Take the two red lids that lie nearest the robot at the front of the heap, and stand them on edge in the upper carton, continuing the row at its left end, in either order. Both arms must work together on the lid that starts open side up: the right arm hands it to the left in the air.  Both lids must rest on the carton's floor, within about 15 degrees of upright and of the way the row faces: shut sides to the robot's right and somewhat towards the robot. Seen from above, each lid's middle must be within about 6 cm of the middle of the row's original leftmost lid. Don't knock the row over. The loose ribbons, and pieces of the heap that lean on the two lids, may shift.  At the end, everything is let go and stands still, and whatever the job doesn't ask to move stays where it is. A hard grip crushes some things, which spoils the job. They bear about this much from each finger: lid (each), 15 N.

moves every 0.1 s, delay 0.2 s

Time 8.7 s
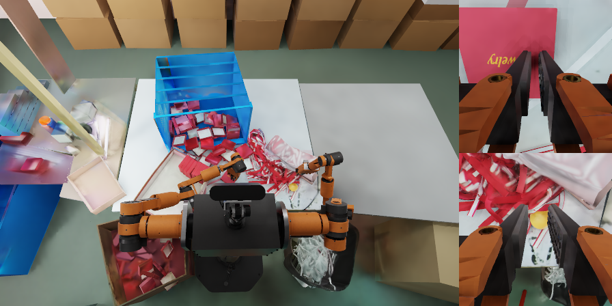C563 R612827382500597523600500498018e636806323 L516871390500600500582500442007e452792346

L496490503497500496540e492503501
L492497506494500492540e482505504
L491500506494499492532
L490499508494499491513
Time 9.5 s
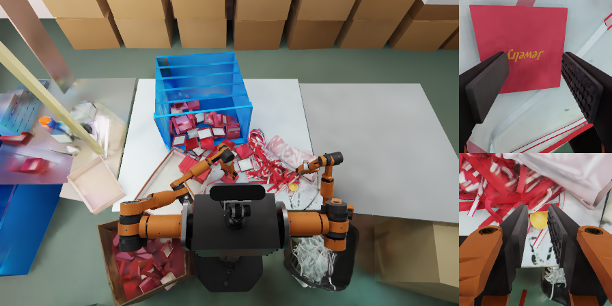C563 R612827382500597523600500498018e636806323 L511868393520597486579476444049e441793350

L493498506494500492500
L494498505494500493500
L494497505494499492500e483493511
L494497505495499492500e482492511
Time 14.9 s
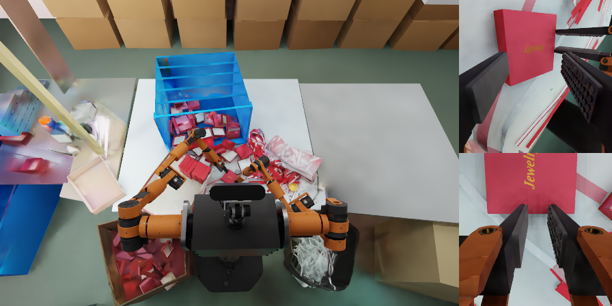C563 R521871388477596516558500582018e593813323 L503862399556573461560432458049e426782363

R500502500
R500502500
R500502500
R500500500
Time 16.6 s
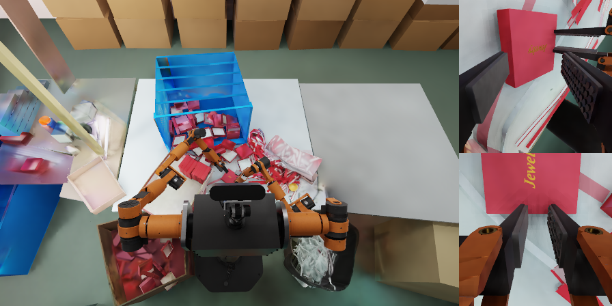C563 R521872388476596517558499582018e594814322 L503862399556573461560432458049e426782363

R503502498
R503502498
R503502497
R503502497
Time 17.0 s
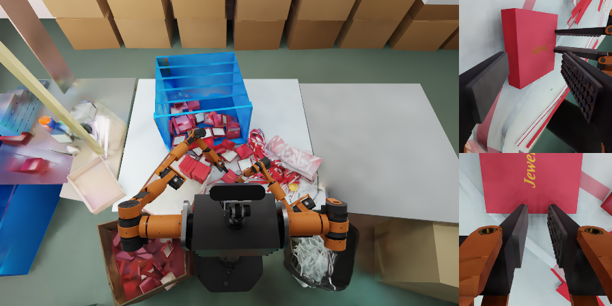C563 R522872388476596518558499582018e595814321 L503862399556573461560432458049e426782363

R503502497
R504502498
R504502497
R503502497
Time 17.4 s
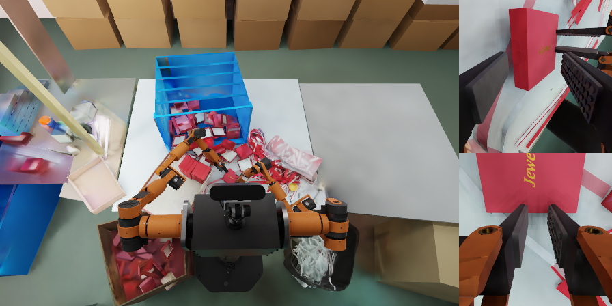C563 R522872387476595518557499582018e595814321 L503862399556573461560432458049e426782363

R502502499
R502502499
R502502498
R502501498
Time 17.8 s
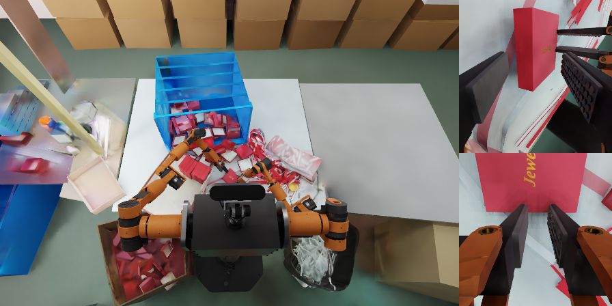C563 R523872387476595518557499582018e596815320 L503862399556573461560432458049e427782363

R502501499
R502502499
R502502499
R502502498
R502502498 L505508497e505501499
R502501499 L515523491501500502500e515503496
R502501499 L518526490502500503500e516503495
R502502498 L509512494e508501498
R502502498 L502503499
R502502499
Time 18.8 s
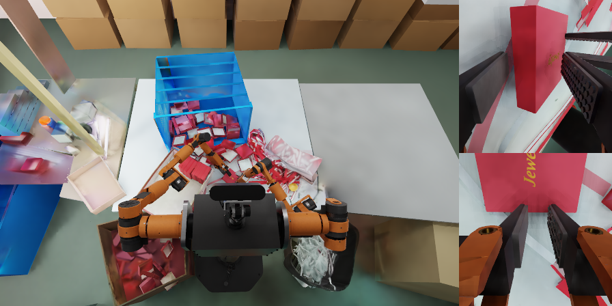C563 R523872387476595518557499582018e596815320 L508870396554575462561434457049e430783362

R501501499
R502501499
R502502498
R501502498
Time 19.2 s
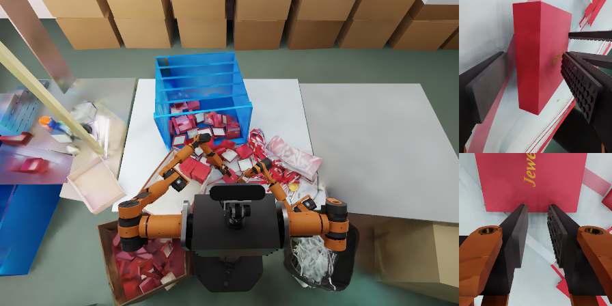C563 R523872387476595518557499582018e596815320 L507870396554575462562434457049e430783362

R502502499
R502501499
R502501498
R503502498 L502494498
R503502498 L505490496
R503502498 L504493497
R503502497 L503493497500500500491
R504501497 L504490496500500500491
R505501497 L504491496500500500484e493499502
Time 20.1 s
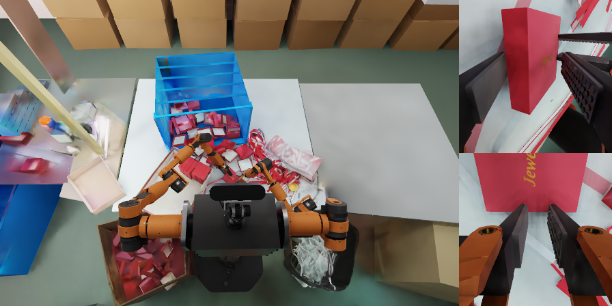C563 R523872386476595518557499582018e596815320 L509866396554576463562435456048e429784361

R504502497 L505492496499500500491e494497503
R503502497 L504494496500501500483
R503501497 L503495498500500500489
R503500498 L501497499500500500493
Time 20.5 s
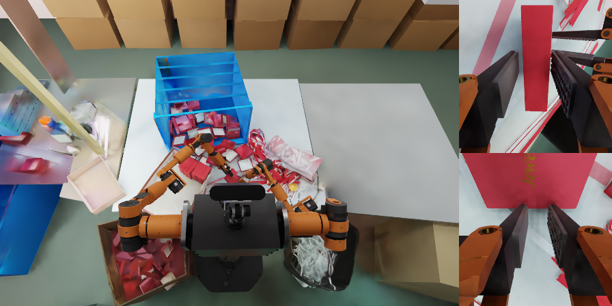C563 R525874385477596517557500582018e597815319 L512862394554575462561434456026e427785361

R503500498
R505497497 L500499500
R508494495 L500498500
R510489493 L500493500e493496504
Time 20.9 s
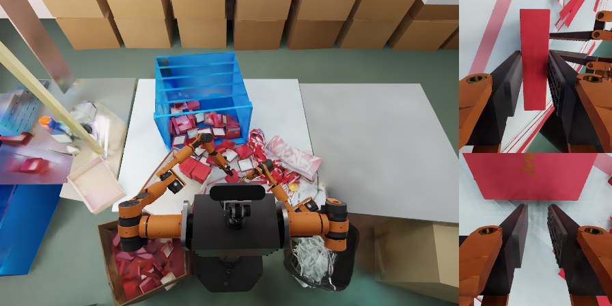C563 R527874384478596516557499582019e599815318 L512861394554575462561434456021e426784361

R510486493 L500487500e490495505
R508482503500492499500 L499476501504500505500
R508479512500484498500 L498468501507500510500
R509473520500482498500 L499458501509501511500
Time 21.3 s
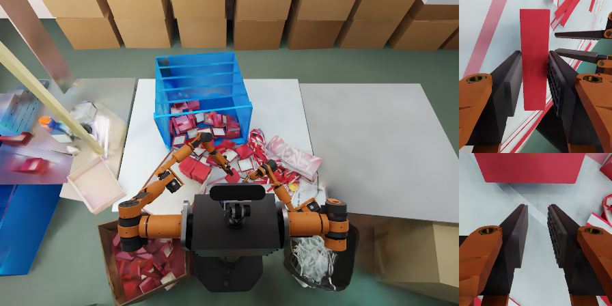C563 R531868381477596515553499585018e601814321 L511856394551578464564437456021e424783363

R510470523500482498500 L498450501509500511500
R510468526500482498500 L499445502509501511500
R512468527500482498500 L499445502509501512500
R513466530500482498500 L499445503509501511500e522474513
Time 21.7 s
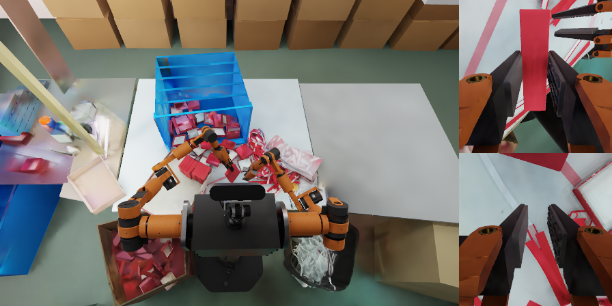C563 R535856391478597508527498596018e604807336 L510836394536589474574455450021e423776367

R514467530499482498500 L500445501509501511500e527473511
R514467532500482498500 L500445501509501511500
R514467533500482498500 L500444501509501511500
R508481520500491499500 L500468501505500506500
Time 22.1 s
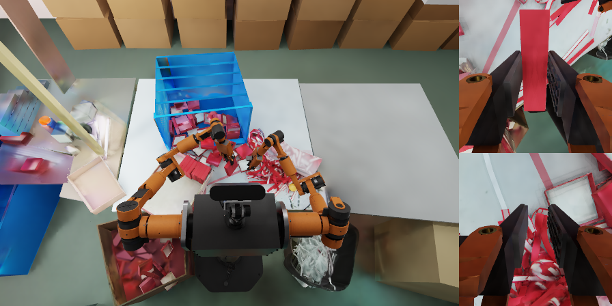C563 R540842403479598501498498600019e605797351 L510812395520597485580475445021e431765373

R502494506 L501492500
hold
hold
hold
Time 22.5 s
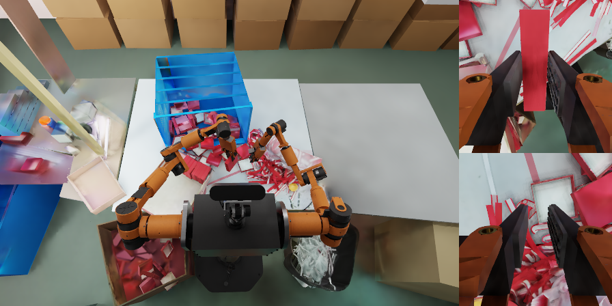C563 R542837408480598499490499599018e605790359 L511803394515598490580482443021e435757376

hold
L490501505e494502500
L464503516499500500500e475510500
L429505528498499499500e453519498
L397508535498498499500e433525493
L379508531500497499500e425525486
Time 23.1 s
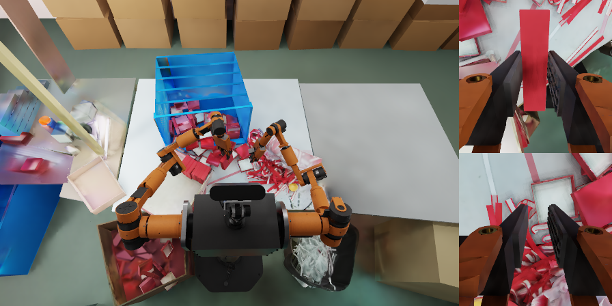C563 R542837408480598499490499599018e605790359 L495804401516598488580480443021e424761375

L370505523501496501500e423521480
L376501512502496503500e431514477
L399498503502497503500e445509478
L437498499502498502500e466504485
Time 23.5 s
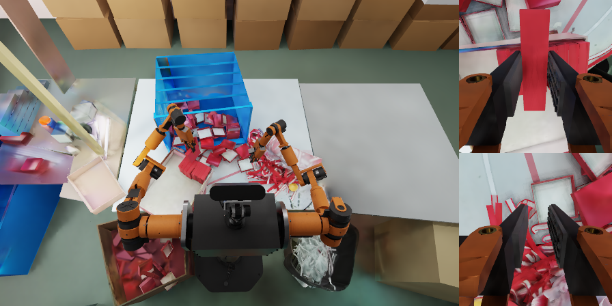C563 R542837408480598499490499599018e605790359 L442806410515598490582482446021e397769369

L476499499e487502494
L496500500
hold
hold
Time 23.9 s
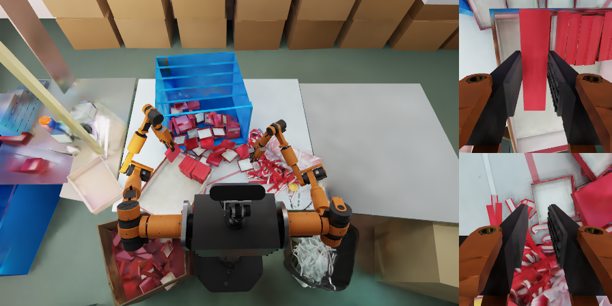C563 R542837408480598499490499599019e605790359 L426806410514599492584484448021e385773362

hold
L506527499e501514492
L517577493e501539474
L518587487e501542469
L507544491e501520484
L501509497
